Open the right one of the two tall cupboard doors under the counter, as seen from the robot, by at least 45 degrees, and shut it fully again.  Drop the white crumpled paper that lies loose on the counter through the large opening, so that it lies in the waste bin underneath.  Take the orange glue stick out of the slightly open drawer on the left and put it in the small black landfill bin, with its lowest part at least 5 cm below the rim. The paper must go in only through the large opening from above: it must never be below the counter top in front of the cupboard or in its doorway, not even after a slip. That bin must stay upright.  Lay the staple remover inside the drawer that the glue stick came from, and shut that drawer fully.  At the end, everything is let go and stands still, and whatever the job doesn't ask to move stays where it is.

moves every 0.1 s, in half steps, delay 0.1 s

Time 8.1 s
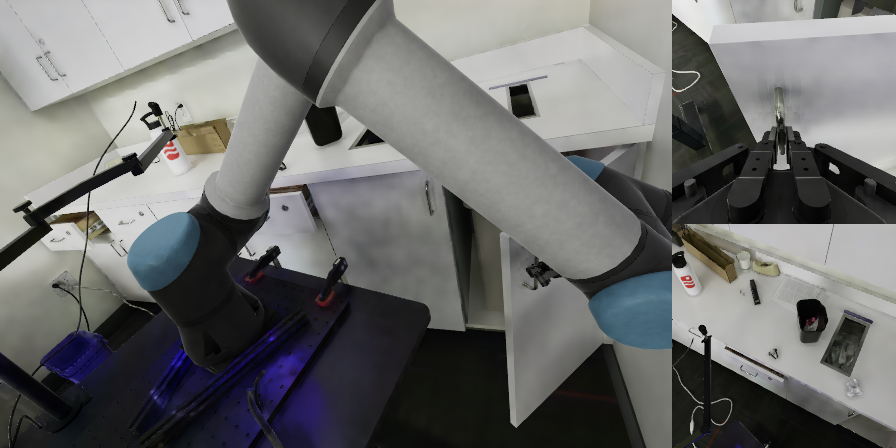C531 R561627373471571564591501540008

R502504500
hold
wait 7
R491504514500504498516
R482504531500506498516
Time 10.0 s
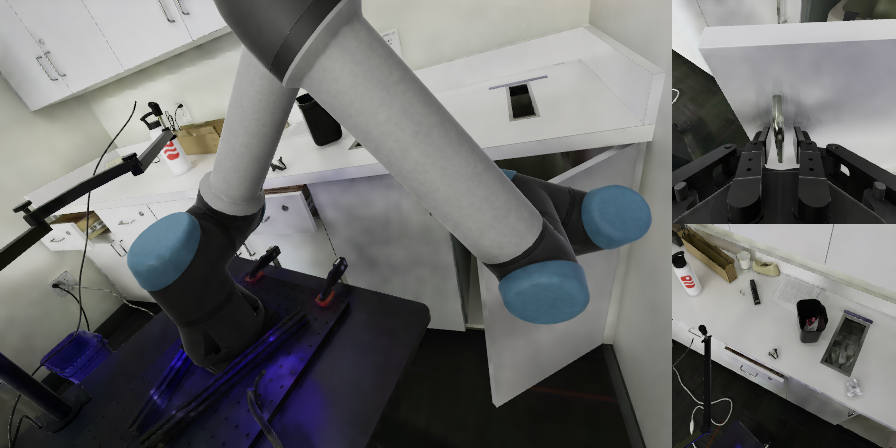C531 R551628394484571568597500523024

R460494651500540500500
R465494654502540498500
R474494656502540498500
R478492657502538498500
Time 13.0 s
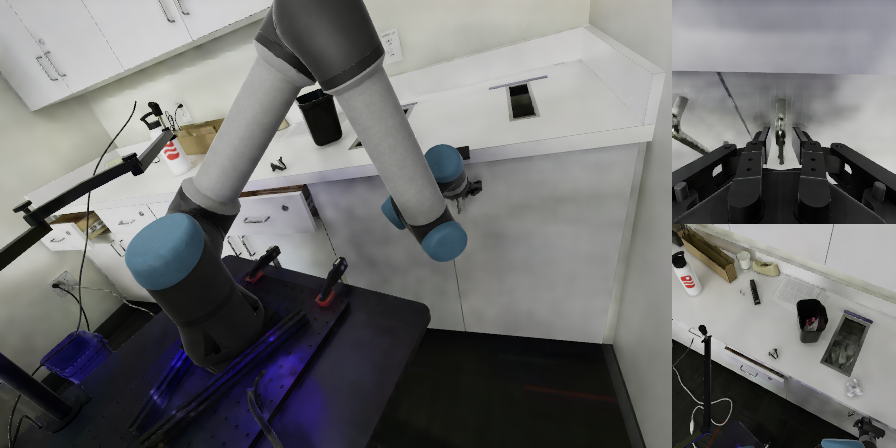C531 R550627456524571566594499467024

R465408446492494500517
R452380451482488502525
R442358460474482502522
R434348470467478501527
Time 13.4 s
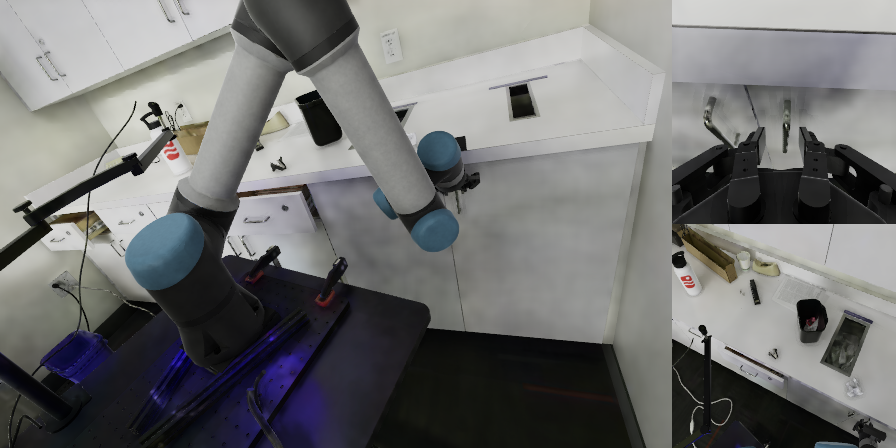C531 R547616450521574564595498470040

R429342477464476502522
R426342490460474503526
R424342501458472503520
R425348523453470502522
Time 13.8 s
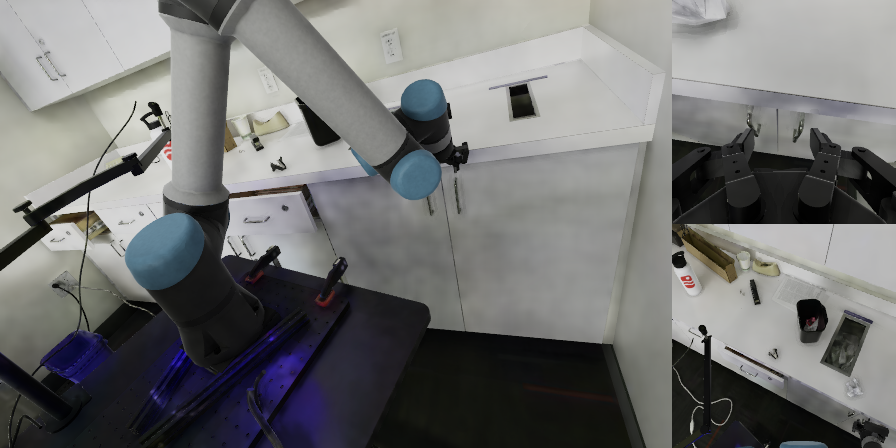C531 R539597448515583553598496480062

R430350543451468503517
R433358575447466502516
R437366601445464502511
R447382629441462503510
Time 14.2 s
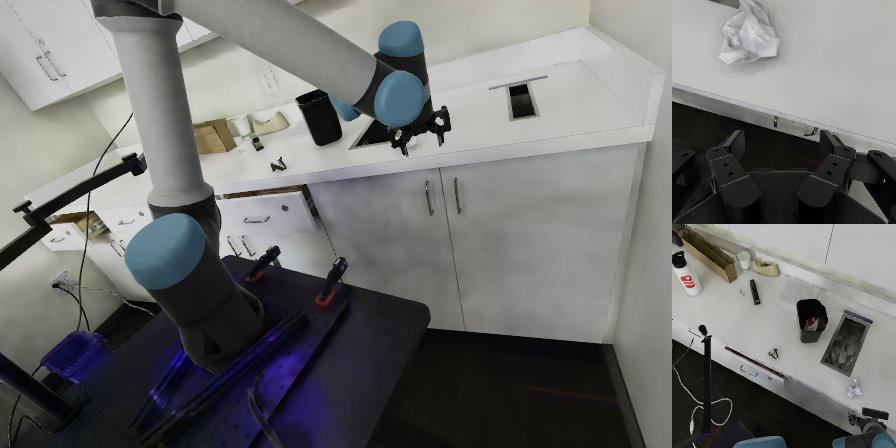C531 R531581455507593537600495494078

R454396648441460501506
R467420653445464502500
R477442651449466501500
R486462628457472502500
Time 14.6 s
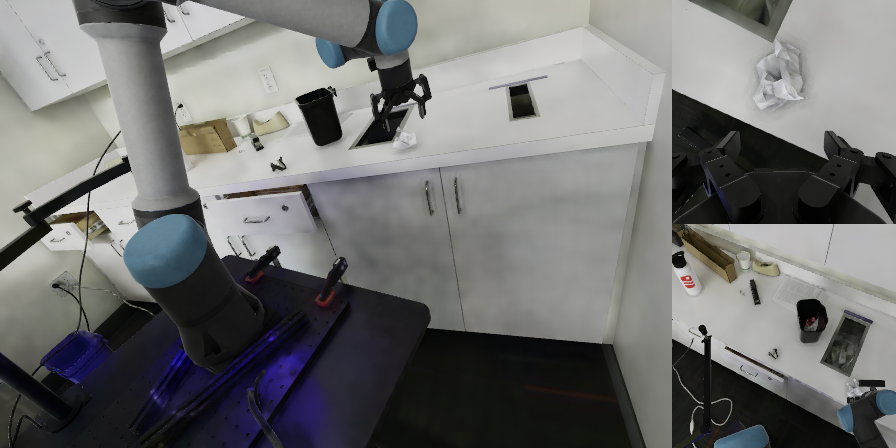C531 R526569472502599514599497511084

R491478607466478502500
R496488573478486501500
R498494546486492501500
R499498525492496500500
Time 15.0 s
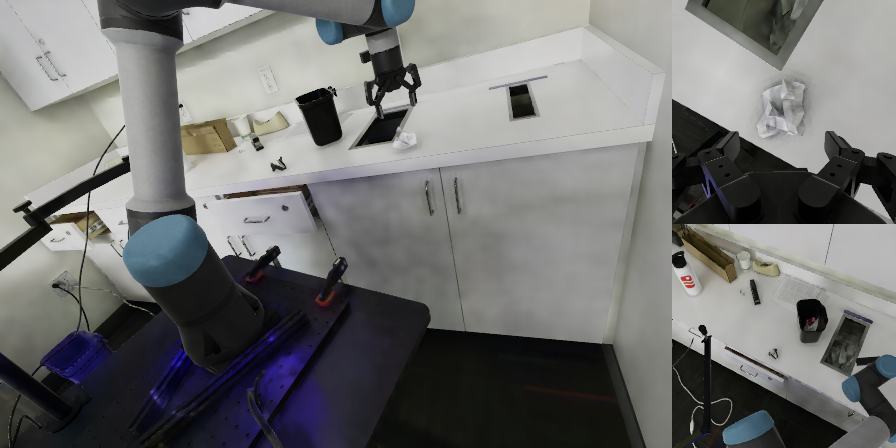C531 R525567484500600502598499520084

R498498511
R499500504
hold
hold
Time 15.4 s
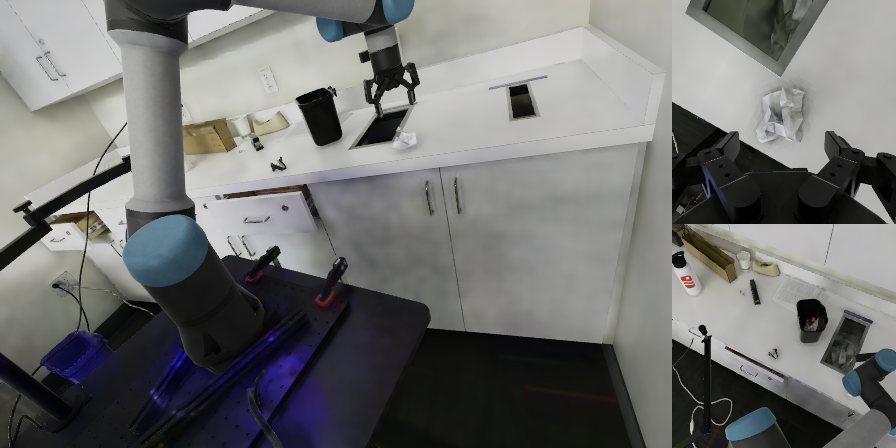C531 R525567485501600500598500521084

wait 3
R500514500
R500528502
R501554504500504500500
R501578506
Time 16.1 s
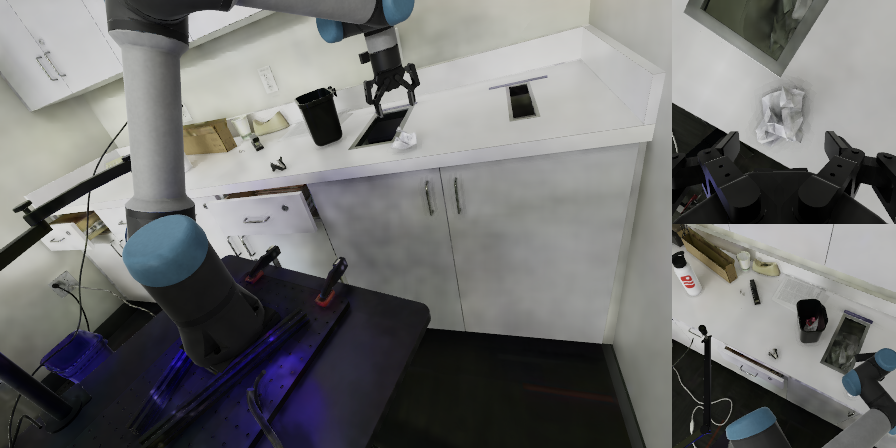C531 R526568486501600499598499520084

R499590506
R499596504500504500500
R498594502
R498592502
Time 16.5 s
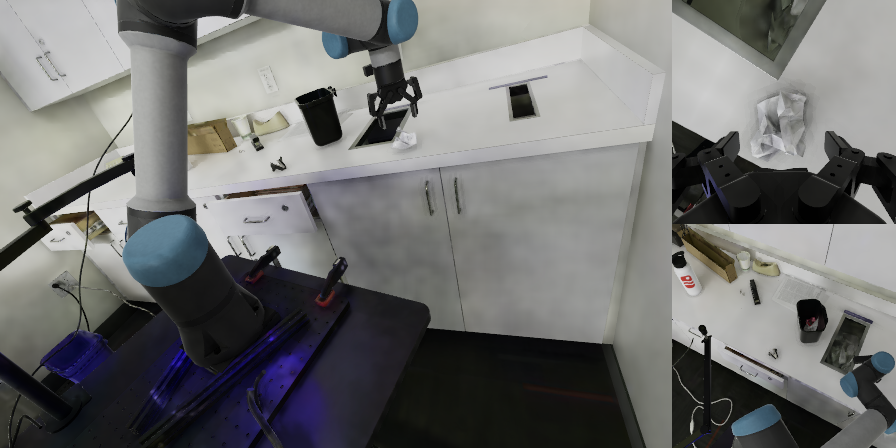C531 R526579486501600499598499519084

R498578500
R498566500
R498546498500500502479
R498528498500500502479
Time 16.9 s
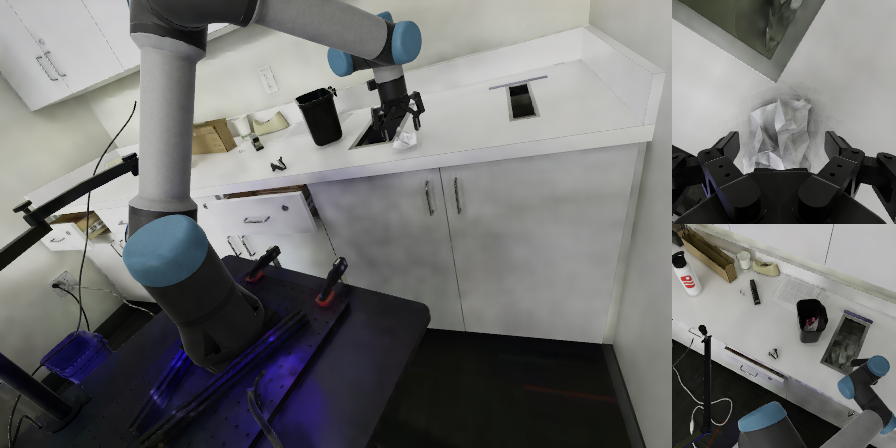C531 R526587487501600499598499518084

R498512498500500502460
R498502498500500500460
R500498498500500500460
R500498498500500500462
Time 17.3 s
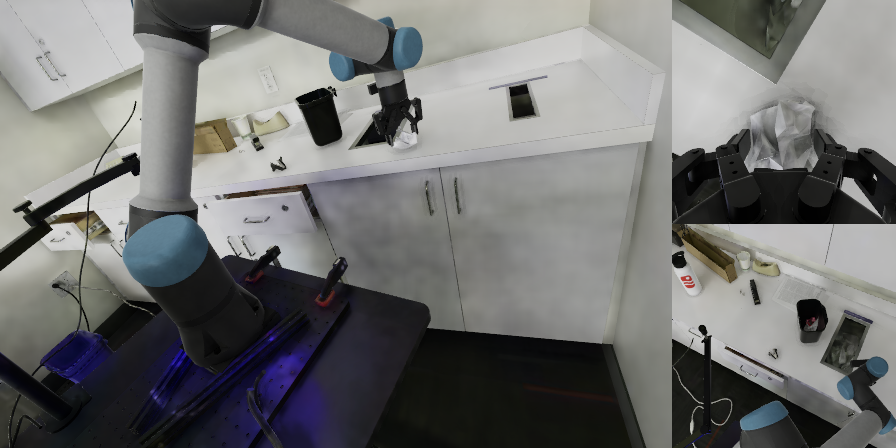C531 R526589487501600499598500518056

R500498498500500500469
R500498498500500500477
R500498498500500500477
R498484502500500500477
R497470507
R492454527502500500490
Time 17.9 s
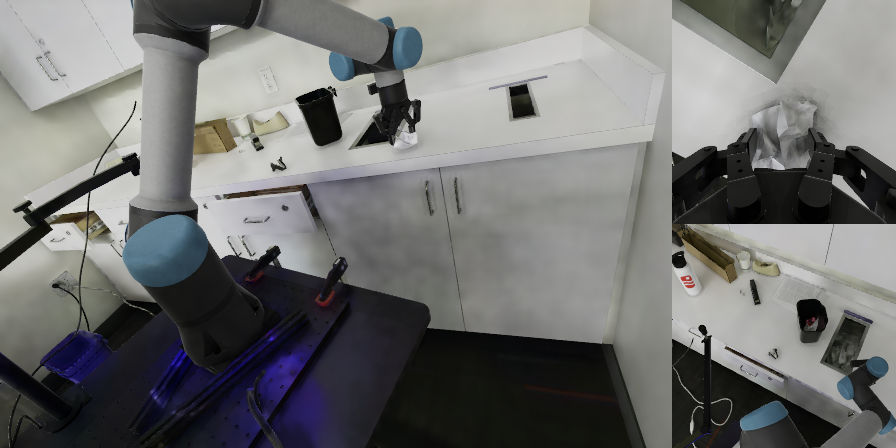C531 R525588487500600499598500518049

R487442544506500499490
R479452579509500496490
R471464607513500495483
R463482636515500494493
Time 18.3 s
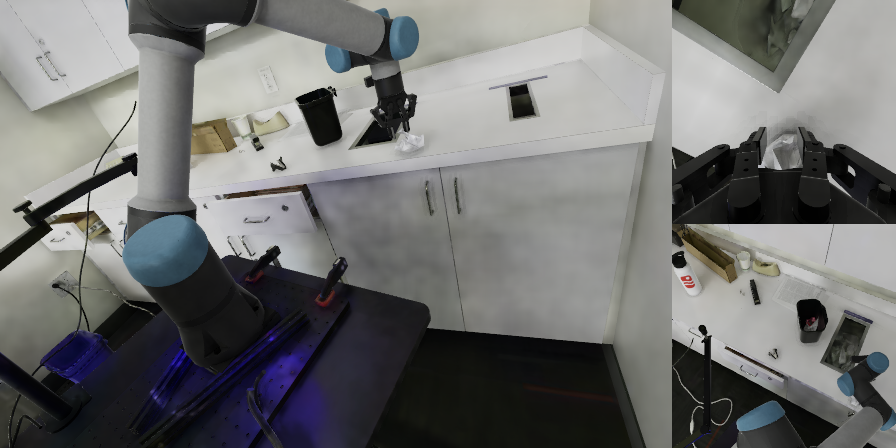C531 R524582492501600501598498518026

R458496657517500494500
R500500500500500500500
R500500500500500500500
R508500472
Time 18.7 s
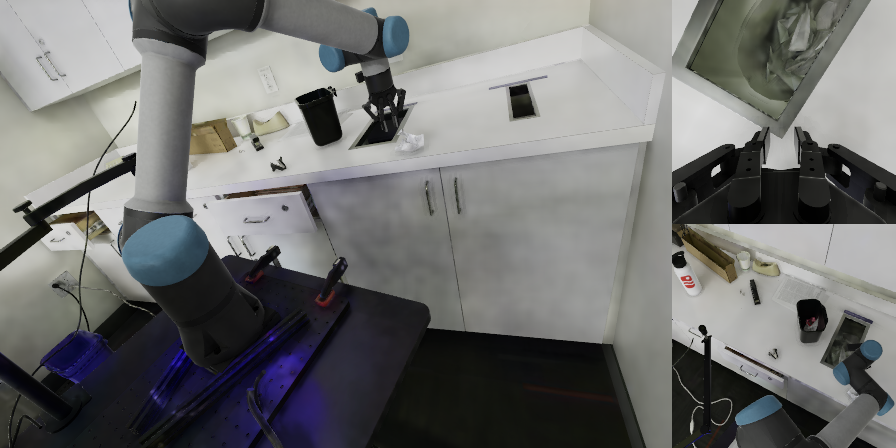C531 R521581503503600505598496518025

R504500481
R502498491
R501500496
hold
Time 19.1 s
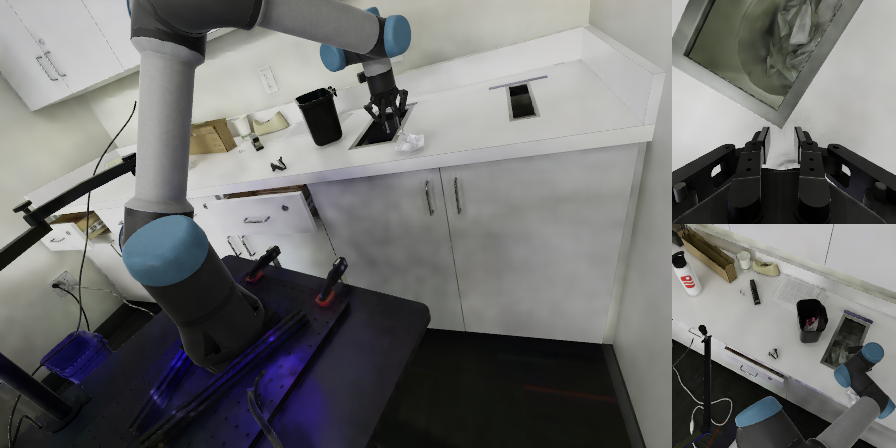C531 R521581501503600504598497518025

hold
R503484493500496500540
R505468487498494500540
R511444469498486500540
R516426453496480501540
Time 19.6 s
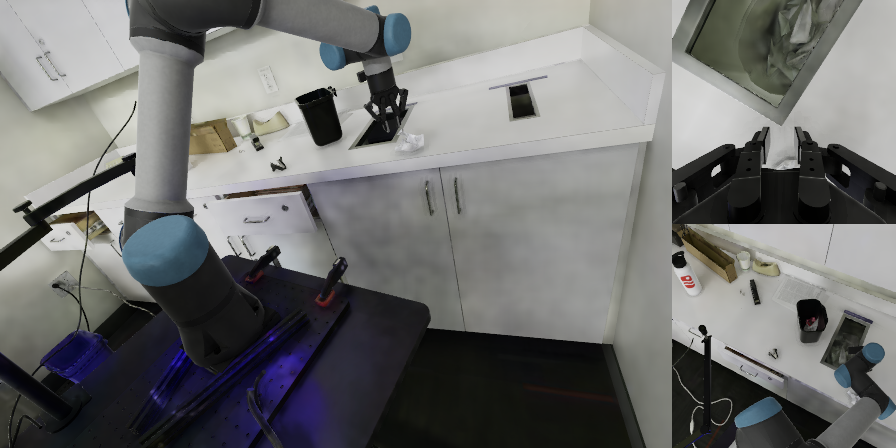C531 R522580500502600504598497520033

R526422424494474501540
R535426402494468501527
R538440389494466501519
R539456384494466501516
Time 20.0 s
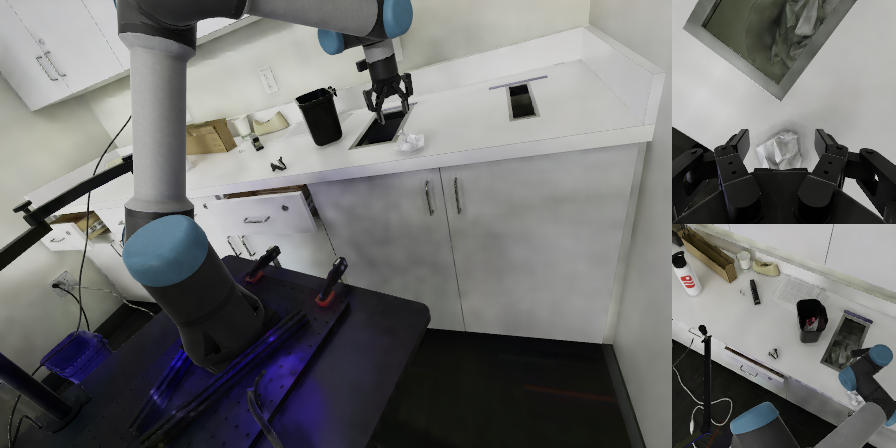C531 R525571490501600502595498531069

R534470398494472501516
R529478411496476501511
R519486438496484501507
R512492460498490500500
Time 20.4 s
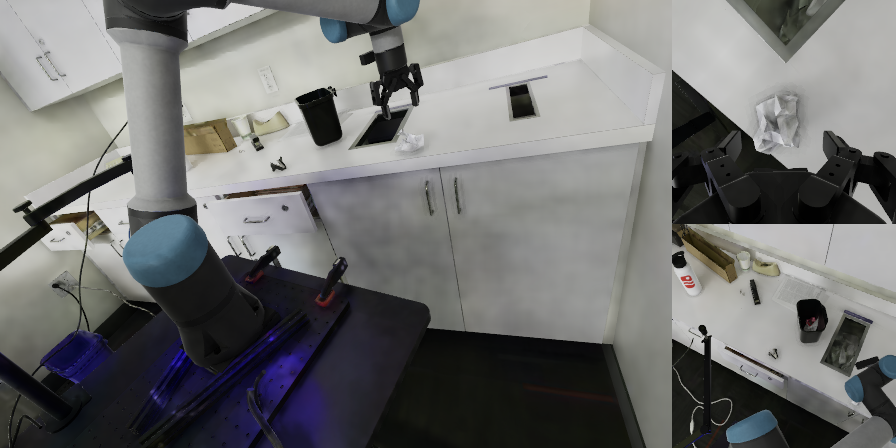C531 R529567478501600500591499541083

R505496478
R502498489
R501500496
hold
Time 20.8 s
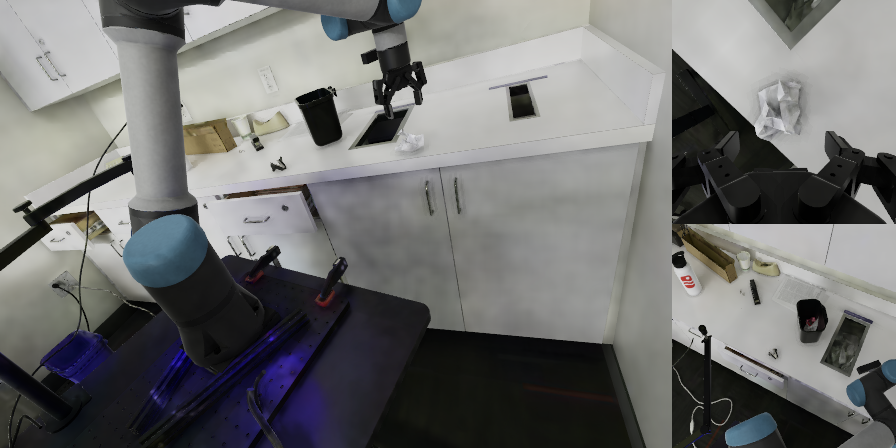C531 R530566476501600500590500544085

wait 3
R497516505
R494532510
R491558516500498500500
R488582521
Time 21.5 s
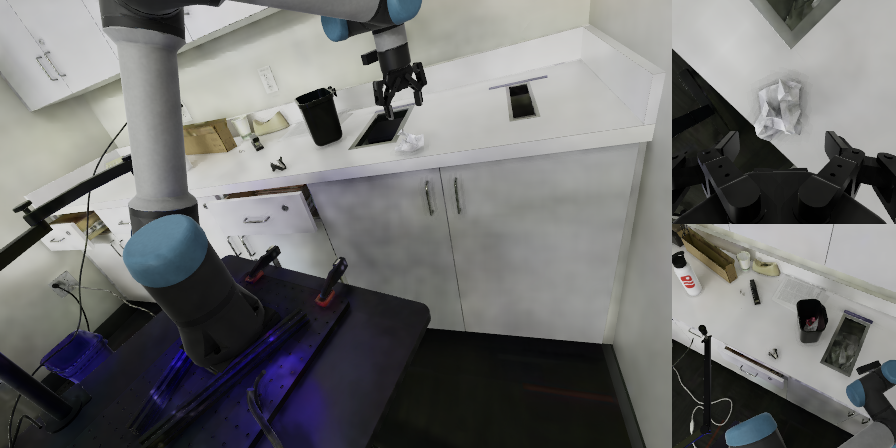C531 R529568476501600500590500544085

R488596519
R489602517
R492600512
R495598507
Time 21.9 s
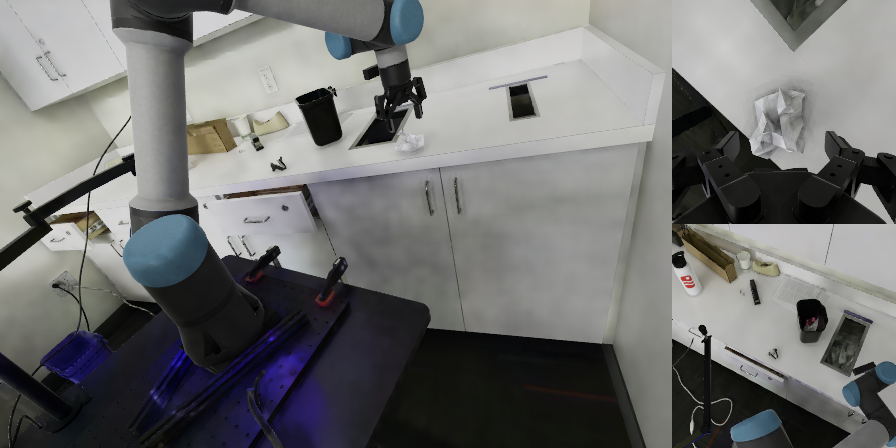C531 R528579478501600500590499544085

R497584505
R498572502
R498550502500498500479
R498532502500498500479
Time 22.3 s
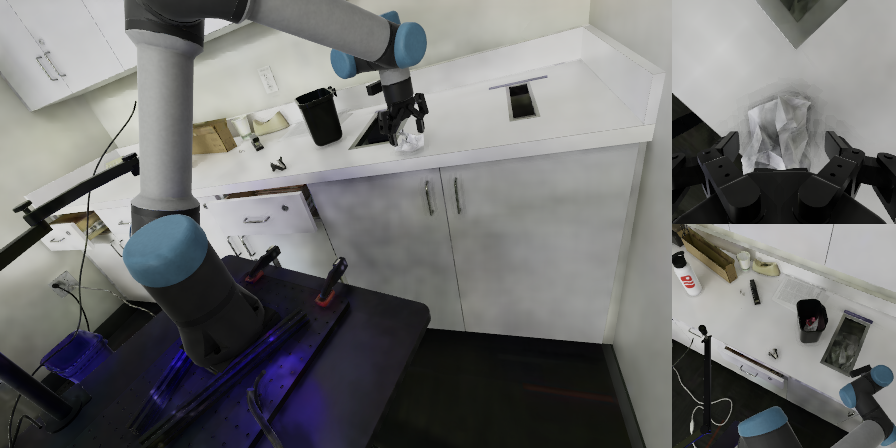C531 R528588478501600500590499545085

R498516502500498500460
R498504502500498500460
R498502502500500502460
R498500502500500502461
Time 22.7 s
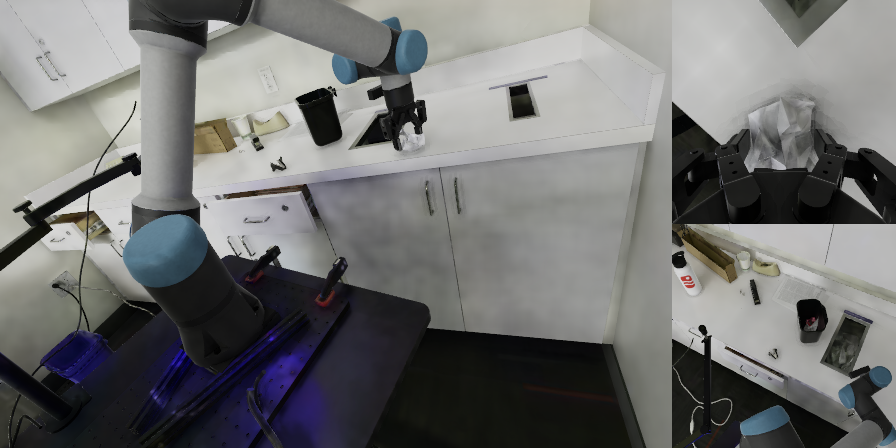C531 R528589478501600500589499545056

R498500502500500502469
R498500502500500500476
R499500504500500500476
R499500504500500500476
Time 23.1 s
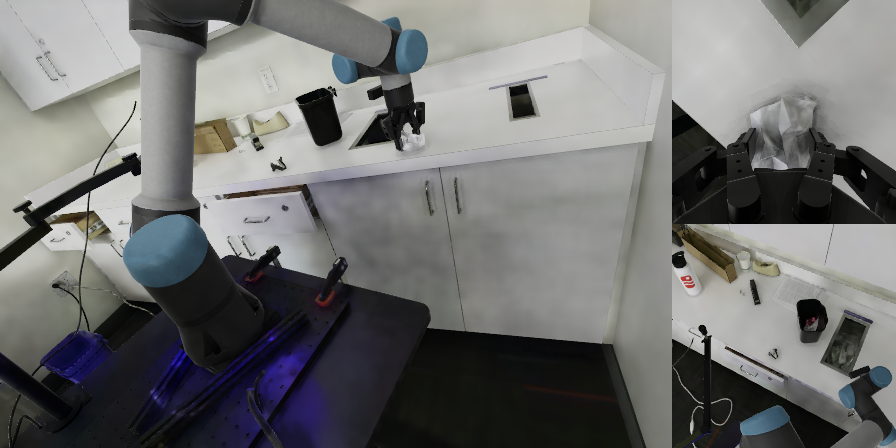C531 R528589479500600500589500545049

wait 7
R500490508
R500478518
R494462546
R490450572502500500490
R475458608507500496490
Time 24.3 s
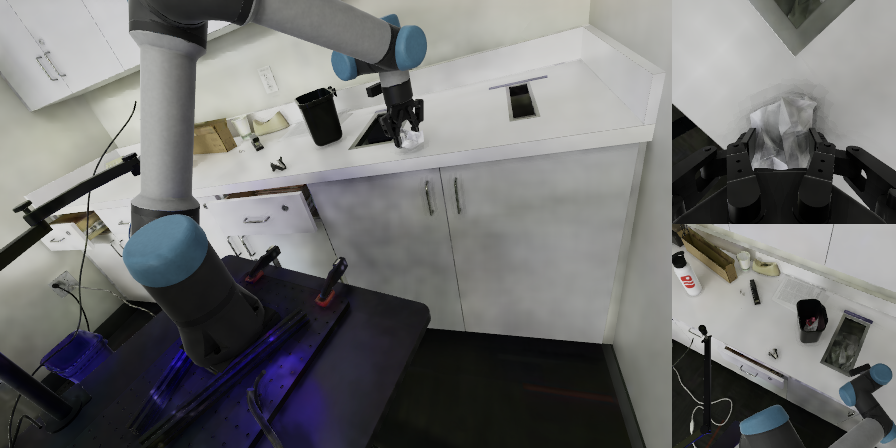C531 R528587482500600500589500545049

R464468638511500495490
R452484659515500494490
R443494673517500494490
R440506676517500494490
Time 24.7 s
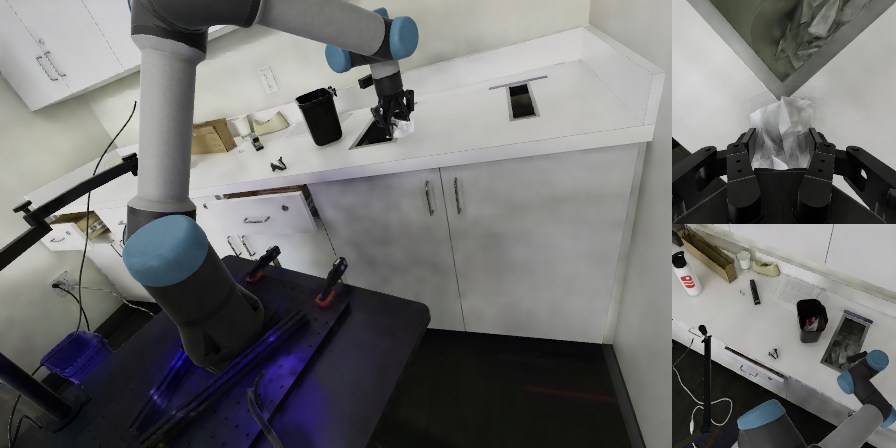C531 R523583498502600504589496545049

R437514674515500494490
R440524659513500495490
R443532644511500495490
R452532615507500496490
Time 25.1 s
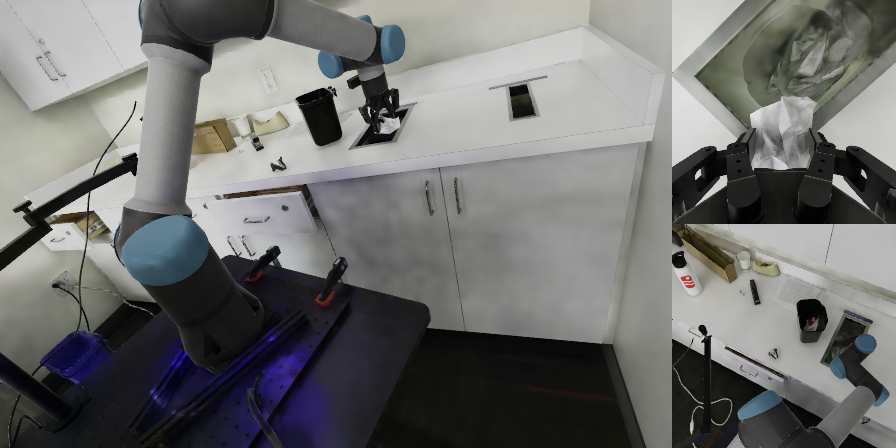C531 R516585518504599510589492545049

R463530590506500499490
R475520561504500499536
R486512536502500500536
R492506520502500500536
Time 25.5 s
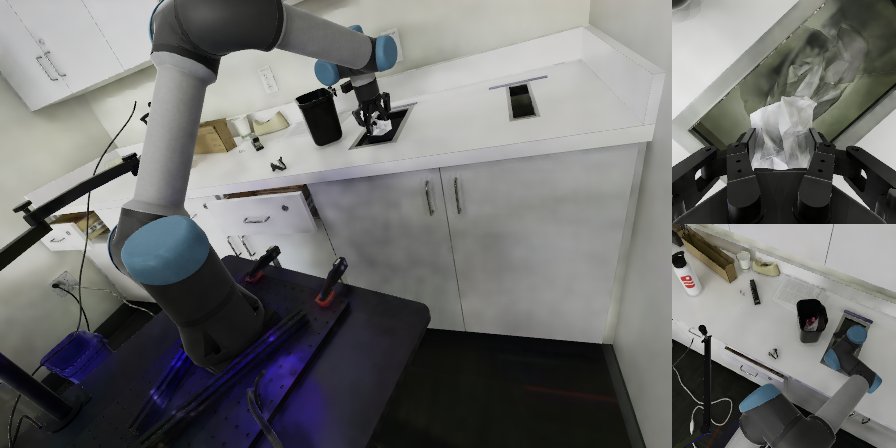C531 R512589529505599512589490544049

R496502511502500500536
R499500506502500500534
R501500504500500500519
R500500502500500500505
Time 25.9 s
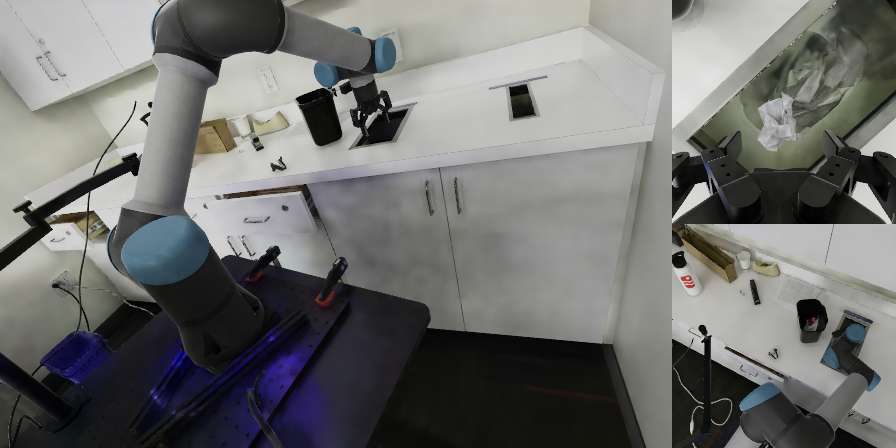C531 R511589530505599513589490544085

hold
hold
hold
hold
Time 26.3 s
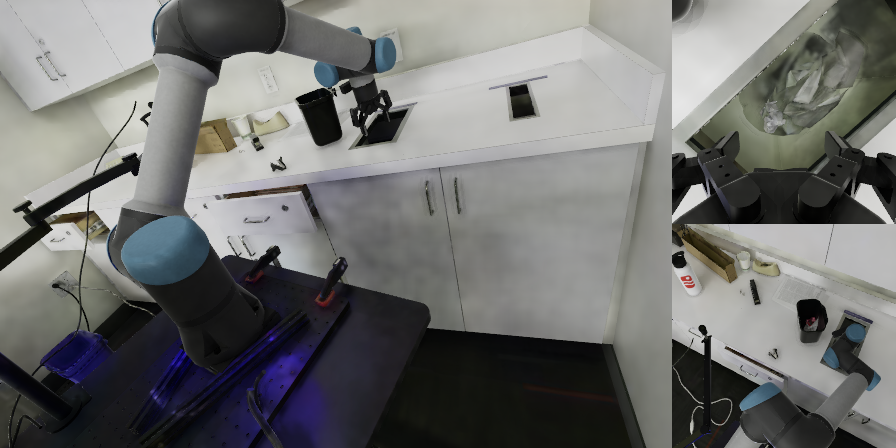C531 R511589530505599513589490544085

R492494481500498500500
R482486465502496498500
R465476434503490497493
R449466411505484495493
R425464388507476494487
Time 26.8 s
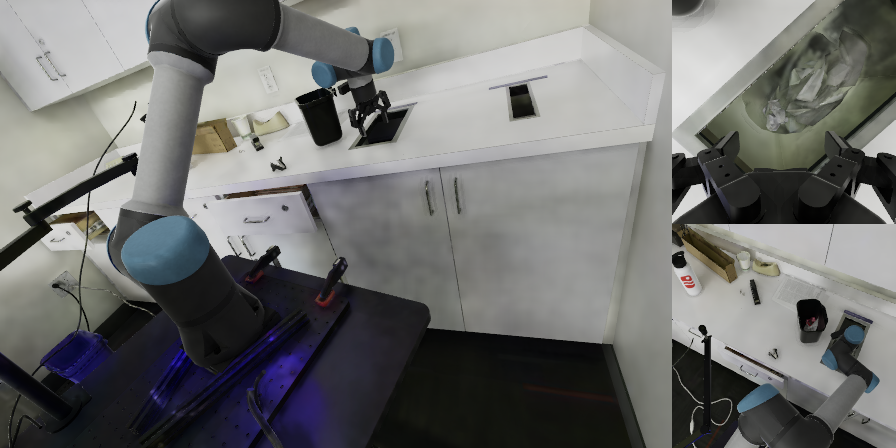C531 R508588525505599513588489546085

R405462372508470492487
R385470366512462491483
R371476365514458489487
R359482366516454488482
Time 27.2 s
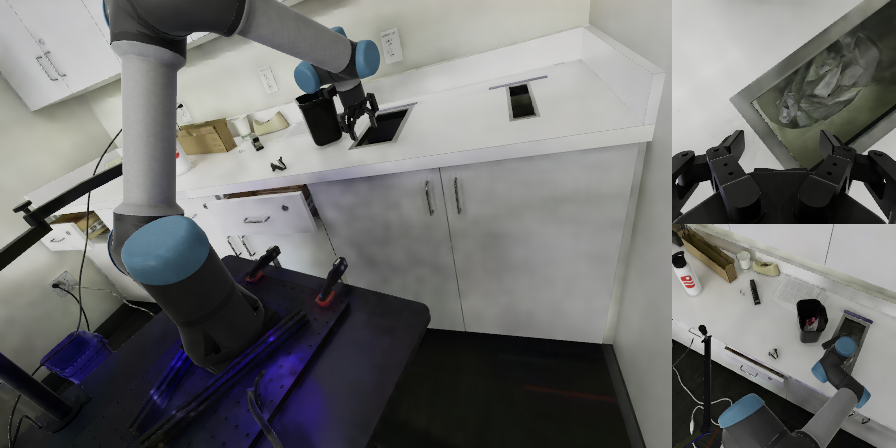C531 R497584511506598518581485557072

R353488369515450486485
R348496375515450486482
R343502380515450486485
R338514391515452486482
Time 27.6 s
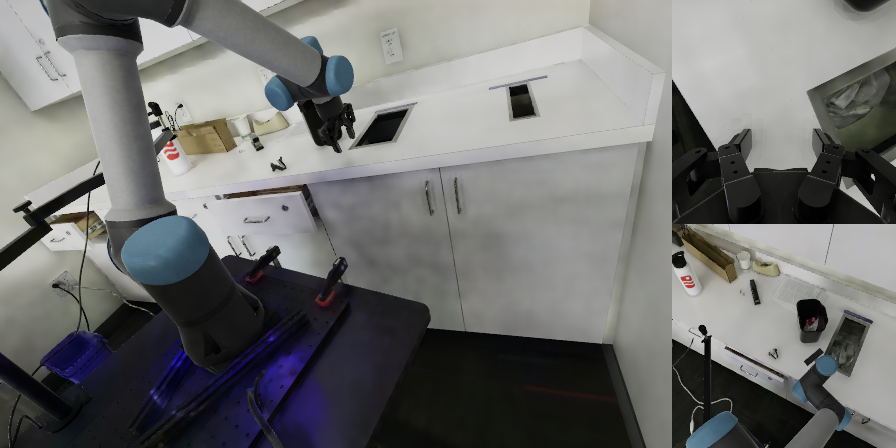C531 R480583496507597525567477571057

R332526401513454487487
R328540418514458489484
R324554431512462489488
R324568450510468490487
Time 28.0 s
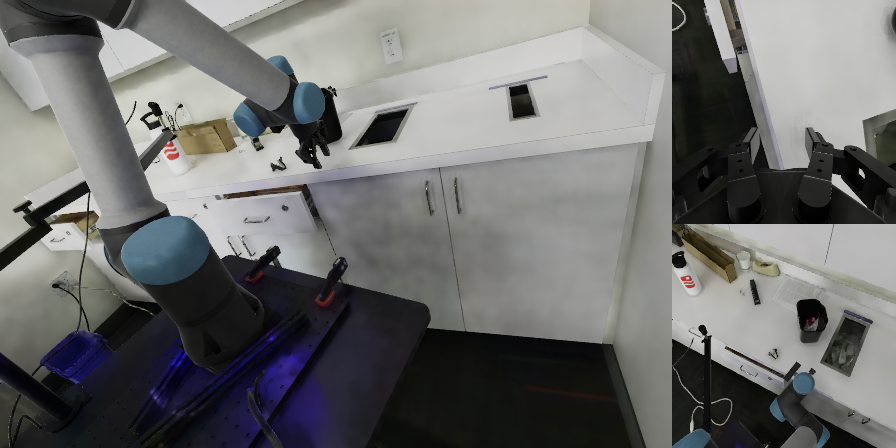C531 R460586485507595532551470580043

R326580464510472490490
R329588479508476492489
R329594490508480492492
R332594501506484492491
